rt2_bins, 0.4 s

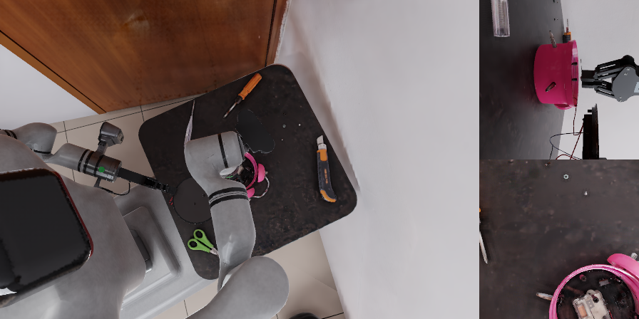R 303 23 81, 5 3 -100, 6 -100 -3, 10. L 154 52 96, 64 -74 -23, 15 -17 97, 2. Camera 266 -95 922, 9 16 -98, 86 -51 -1

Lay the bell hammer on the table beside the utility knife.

0 152 96 129 127 123 157 255 128 128 128 128 128 128 255
